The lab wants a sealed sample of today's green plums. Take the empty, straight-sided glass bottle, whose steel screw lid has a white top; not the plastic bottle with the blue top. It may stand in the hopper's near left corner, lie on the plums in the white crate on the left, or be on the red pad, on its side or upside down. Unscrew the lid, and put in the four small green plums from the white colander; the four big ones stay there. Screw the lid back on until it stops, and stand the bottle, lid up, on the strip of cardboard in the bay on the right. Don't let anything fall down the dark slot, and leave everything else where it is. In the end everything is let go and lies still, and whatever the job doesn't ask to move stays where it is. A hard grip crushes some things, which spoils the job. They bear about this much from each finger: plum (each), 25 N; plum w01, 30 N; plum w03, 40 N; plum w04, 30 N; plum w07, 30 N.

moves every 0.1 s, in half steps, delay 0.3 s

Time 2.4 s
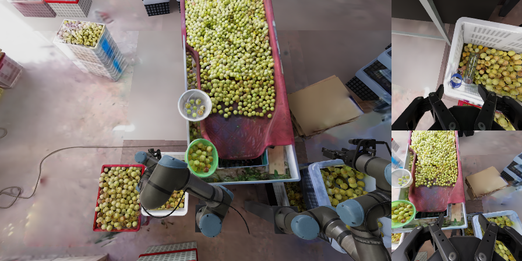C573 R668716294502588547600498498088 L429863299513599508520505402087

L520576461500520496500
L516554471500514498500
L509534481500508498500
L504514494
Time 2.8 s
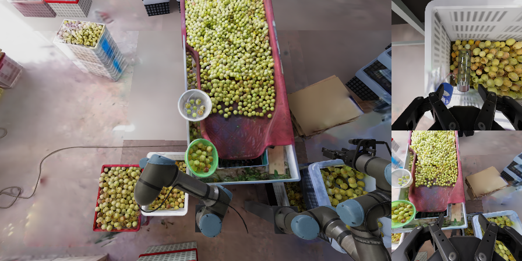C573 R668716294502588547600498498088 L433883289516599504502504400087

L502504498
hold
hold
hold
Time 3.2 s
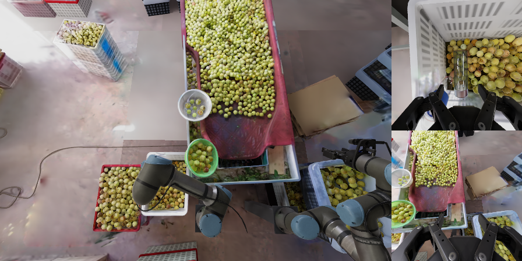C573 R668716294502588547600498498088 L435889286517598503497504400087

L500518500
L500562502
L506614502498500502500
L516646497498500504500
L524642495
L522602493
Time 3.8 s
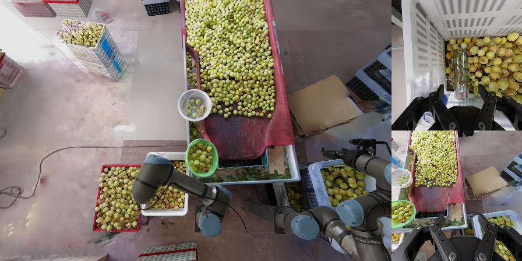C573 R668716294502588547600498498088 L435896286517598503497504400087

L512548497
L504512498
hold
hold
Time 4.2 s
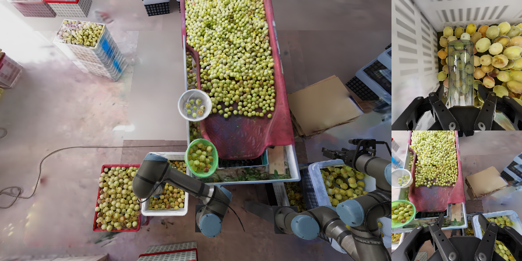C573 R668716294502588547600498498088 L438918285515599503497503400087

hold
L500500500500500502460
L500500500500500502460
L502500500500500500460
L502502500500500500460
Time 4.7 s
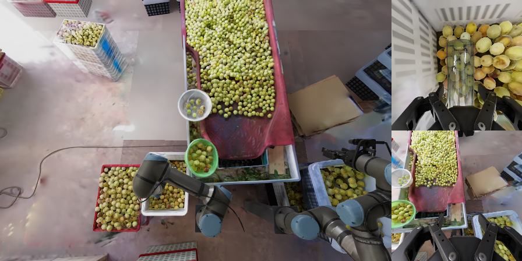C573 R668716294502588547600498498088 L438918285515599503497503400087

L502498500500500500460
L498496500500500500460
L498450502502500500460
L498404500
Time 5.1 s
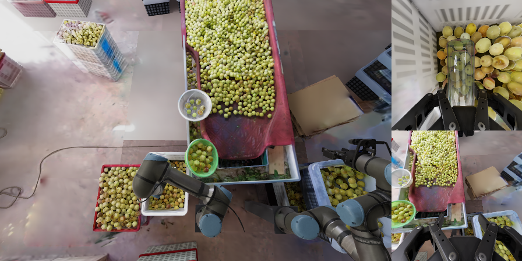C573 R668716294502588547600498498088 L438918285515599502497503400063

L498370504504500504490
L498372504504500504490
L508374508508502506490
L513374511512504507490
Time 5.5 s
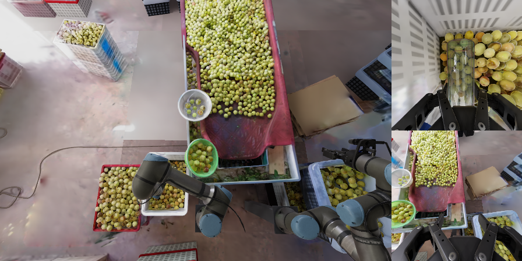C573 R668716294502588547600498498088 L439907285515599503497504400063

L519374511515504509490
L519374513515504509490
L521374513515504509490
L521376513515504509490
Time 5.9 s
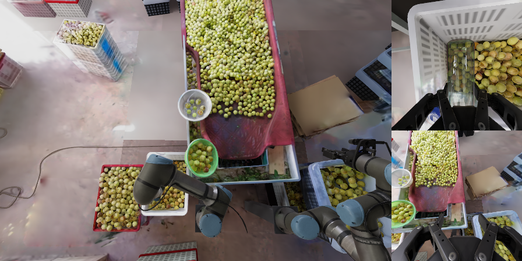C573 R668716294502588547600498498088 L441885286512599508496509400063

L521376513515504509490
L521376513514504507490
L523374513514504507490
L523374513514504507490
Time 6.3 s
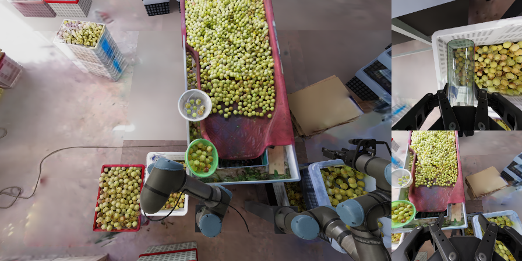C573 R668716294502588547600498498088 L445862288507598517493517402063

L523376513515504509490
L521376513515504509490
L523376513515502509490
L523374513513502509490
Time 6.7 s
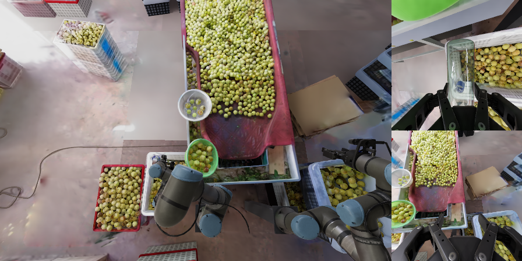C573 R668716294502588547600498498088 L450839290504597525489525404063

L523376513512504507490
L523376513514504507490
L525376513514504507490
L523374513515504509490
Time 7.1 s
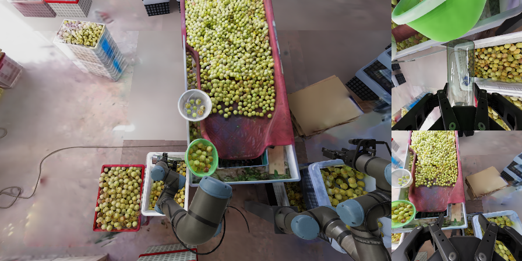C573 R668716294502588547600498498088 L454817293499594533486533407063

L525374513515504509490
L523374515515504509490
L523374513515504509490
L523374513515504509490
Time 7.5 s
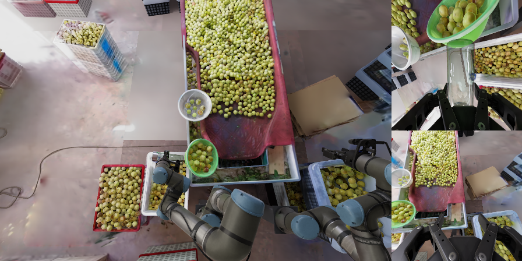C573 R668716294502588547600498498088 L459795295497591541482540410063

L515418509510502505490
L504464504
hold
hold
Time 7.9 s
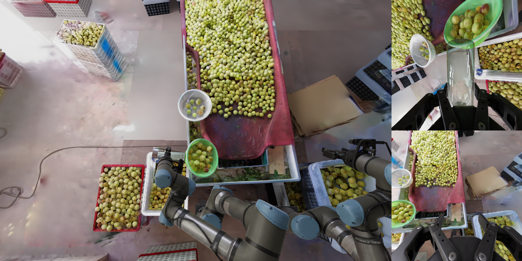C573 R668716294502588547600498498088 L464773297493587549478547414063

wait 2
L498498506500502502490
L497500520498502504490
L496502540496504508490
L497504564497506510490
L501506588499508514490
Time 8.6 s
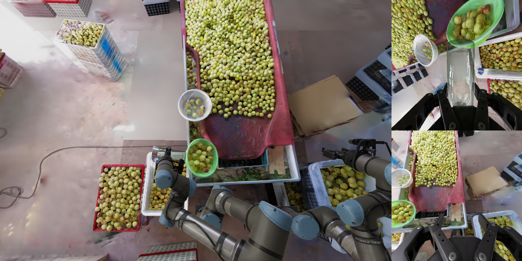C573 R668716294502588547600498498088 L464770298493586550477547415063

L510508614499508518490
L523512637501508520490
L543516656505508520490
L567522671511508519490
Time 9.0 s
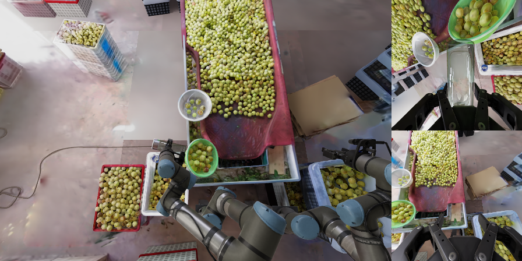C573 R668716294502588547600498498088 L464771310488586549470544415063

L598526681517508521490
L628532681521508519490
L658536674525508515490
L683542656527508511490
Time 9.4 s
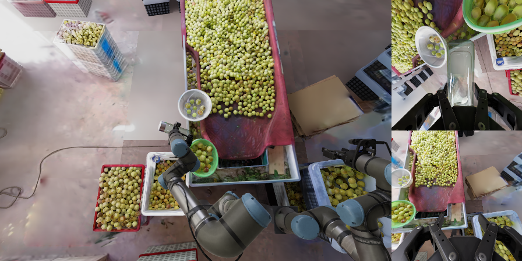C573 R668716294502588547600498498088 L472774339479582554460543419063

L704544637530508506490
L714546609532508502490
L713546581532506498490
L703546553530506496490
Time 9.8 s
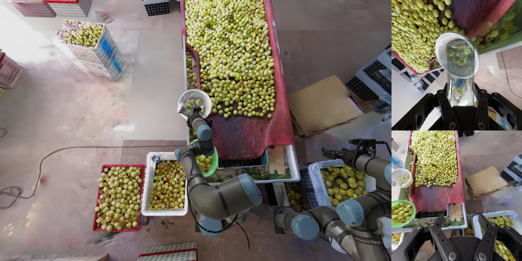C573 R668716294502588547600498498088 L502781370475570567452552429063

L682544530526506495490
L653538512522506493490
L614528502516504493490
L568518498510502495490
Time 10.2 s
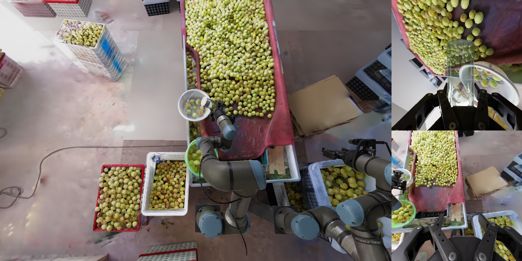C573 R668716294502588547600498498088 L540789385479555581450565443063

L530508500
L506502500
hold
hold
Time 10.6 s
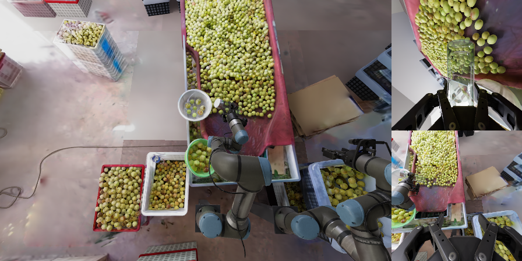C573 R668716294502588547600498498088 L559793385483548586451572450063

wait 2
R496500504500500502500
R485500515496504506500
R468502532493508512500
R447502551487512521500
R429508566481516527500
R414510583478520531500
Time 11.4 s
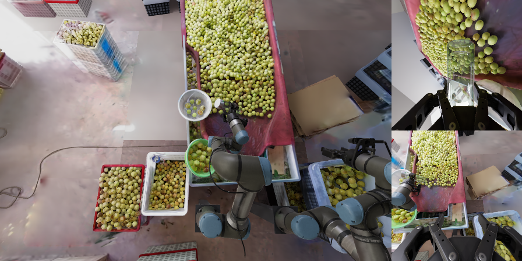C573 R667716295501589546600501497088 L560794385483548586451572451063

R403520595472526534500
R392528606468530538500
R382538617464534540500
R375550625458536540500
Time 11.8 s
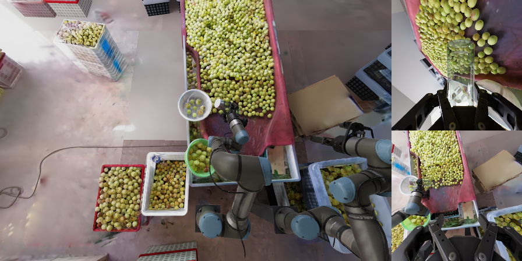C573 R653718308490593535597517485088 L560793385483548586451572451063

R371564631454538541500
R371580631450540539500
R371592631446544537500
R375602631442544533500
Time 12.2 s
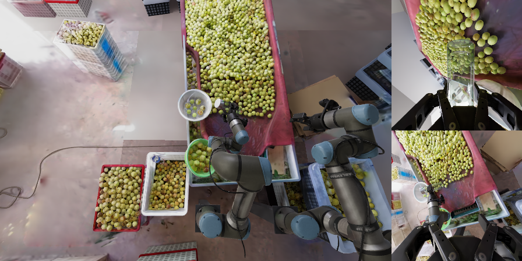C573 R631725330471594517585533459088 L560793385483548586451572451063

R381614625440542531500
R390624616440542529500
R399628604439540527500
R409632595441538523500
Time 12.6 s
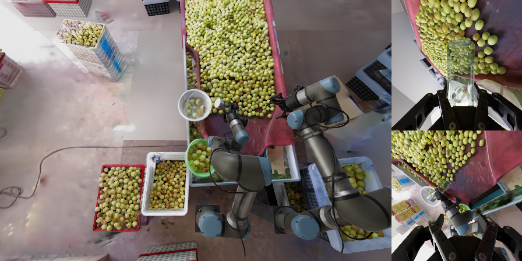C573 R608742354451587495561530427088 L560793385483548586451572451063

R418630583443534521500
R432624570447530517500
R443614557451526515500
R456600546457522512500
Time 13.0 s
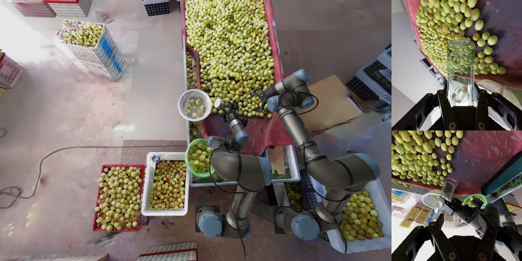C573 R589765372434572479537506407088 L560793385483548586451572451063

R466584534464518510500
R477564523474512507500
R487540515484508503500
R494518506494504500500
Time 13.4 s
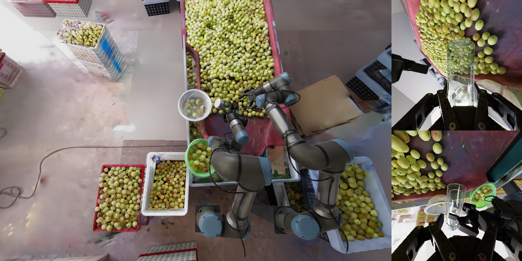C573 R579785383424558470522480405088 L560793385483548586451572451063

R500506502
hold
hold
hold
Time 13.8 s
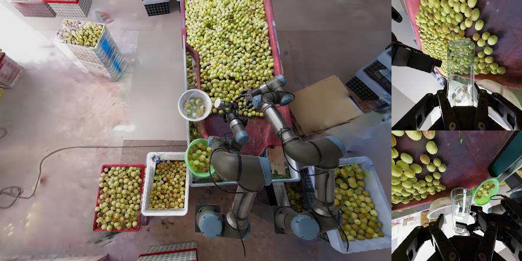C573 R576792385421554469518471406088 L560793385483548586451572451063

R484510495
R451532483500502498500
R422552468500504498500
R428548466498504498500
R461522480
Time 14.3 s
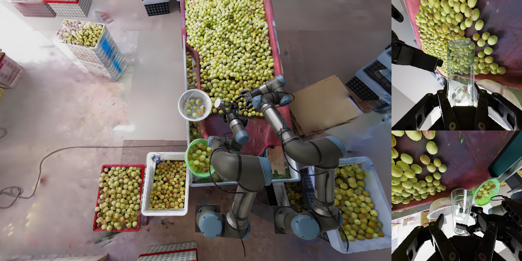C573 R575793385421554469517472406088 L560793385483548586451572451063

R488502495
R498496500
R498496500
hold
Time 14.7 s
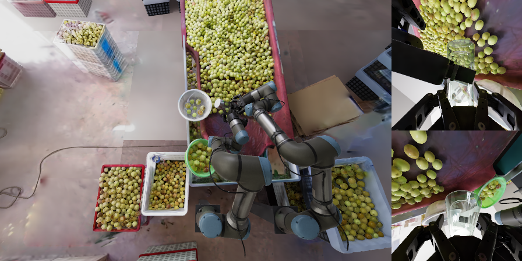C573 R565801380422554470515471406088 L560793385483548586451572451063

R498496500
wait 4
R500500500500500500460
R500500500500500500460
R500500500500500500460
R500500500500500500460
R500500500502500500460
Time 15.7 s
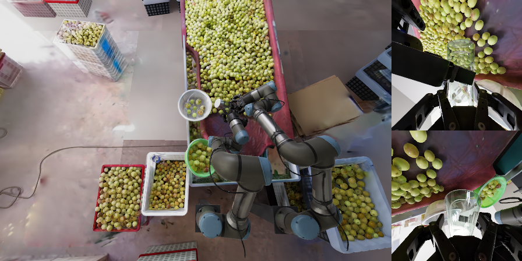C573 R565800380421554470515471406078 L560793385483548586451572451063

R500500500502500500460
R500500500500500500460
hold
hold
